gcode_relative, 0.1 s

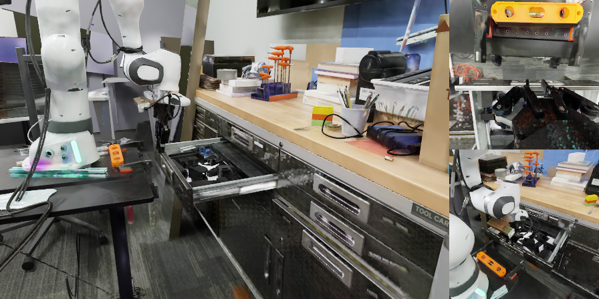R 271 42 -110, -16 1 -99, -6 100 2, 33. Camera 135 -1100 257, 30 90 -31, 95 -32 0

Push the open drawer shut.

G91 G1 X-2.9 Y-1.9 Z-11.3 A-0.1 B0.1 C-0.2 S0.2
